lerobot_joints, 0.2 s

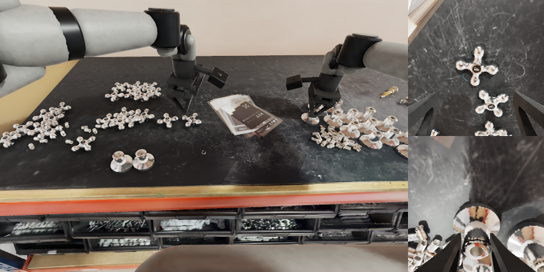R joints -62 47 -56 -81 -8 37 -78, 571 -293 39, 0 -1 -100, 96 -27 0, 29. L joints -78 37 -70 -90 0 25 -75, 552 100 93, 5 -4 -100, -95 31 -6, 78. Torso joints 645. Base. Camera 68 58 439, 70 0 -71, 0 -100 0
{"right_j1.pos": -62.4, "right_j2.pos": 46.8, "right_j3.pos": -56.2, "right_j4.pos": -81.4, "right_j5.pos": -7.7, "right_j6.pos": 37.4, "right_j7.pos": -78.1, "right_grip.pos": 33, "left_j1.pos": -78.0, "left_j2.pos": 36.9, "left_j3.pos": -70.1, "left_j4.pos": -90.3, "left_j5.pos": -0.5, "left_j6.pos": 25.2, "left_j7.pos": -74.8, "left_grip.pos": 86, "t1.pos": 644.8, "forward.pos": 0.0, "left.pos": 0.0, "turn_left.pos": 0.0}

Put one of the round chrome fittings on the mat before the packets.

{"right_j1.pos": -62.6, "right_j2.pos": 46.6, "right_j3.pos": -56.1, "right_j4.pos": -81.0, "right_j5.pos": -7.7, "right_j6.pos": 37.4, "right_j7.pos": -78.2, "right_grip.pos": 0, "left_j1.pos": -77.0, "left_j2.pos": 35.1, "left_j3.pos": -70.3, "left_j4.pos": -87.9, "left_j5.pos": -2.7, "left_j6.pos": 21.4, "left_j7.pos": -76.0, "left_grip.pos": 86, "t1.pos": 644.8, "forward.pos": -0.2, "left.pos": 0.0, "turn_left.pos": 0.0}
